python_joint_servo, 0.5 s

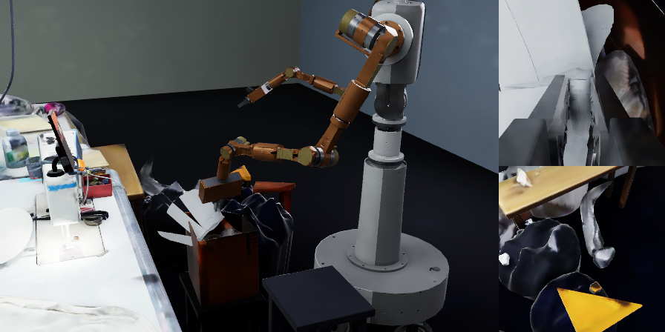R joints 116 -89 -69 -80 12 52 -8, 745 -421 105, 81 2 -58, 2 -100 0, 84. L joints 62 93 -76 -59 -27 60 23, 601 307 -125, 26 -31 -91, -70 -72 5, 8. Base. Head 36 50. Camera -129 2131 761, 29 -89 -34, -95 -31 0
right.servo_j([2.026, -1.554, -1.198, -1.392, 0.201, 0.906, -0.146])
right.gripper.move(0.084)
left.servo_j([1.090, 1.623, -1.329, -1.037, -0.469, 1.049, 0.397])
left.gripper.move(0.008)
base.move(0.000, 0.000, 0.000)
head.move(0.627, 0.872)

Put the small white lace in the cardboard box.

left.servo_j([1.067, 1.654, -1.364, -0.867, -0.594, 0.976, 0.508])
left.gripper.move(0.000)
